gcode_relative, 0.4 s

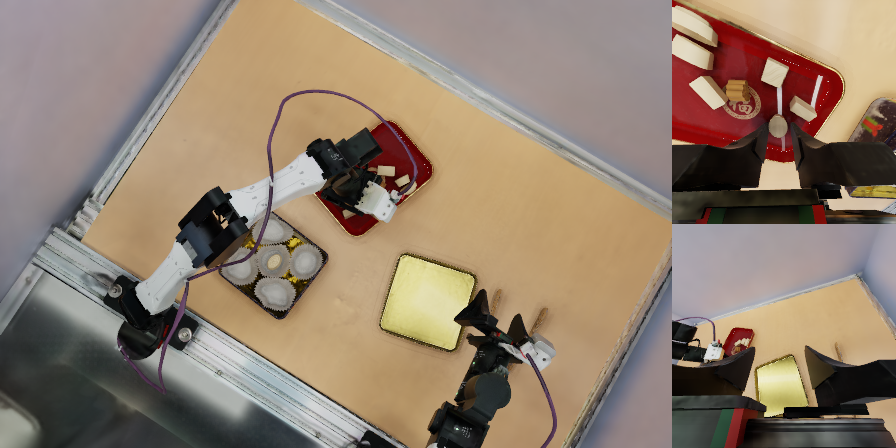R 361 -277 235, 98 6 -20, -2 -94 -34, 81. L 433 87 22, 1 -37 -93, -100 -5 0, 37. Camera 183 -42 1485, 12 8 -99, 52 -85 0

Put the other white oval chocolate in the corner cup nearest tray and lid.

T2 G91 G1 X0.1 Y0.3 Z33.1 A-1.6 B-3.8 C1.0 S14.3
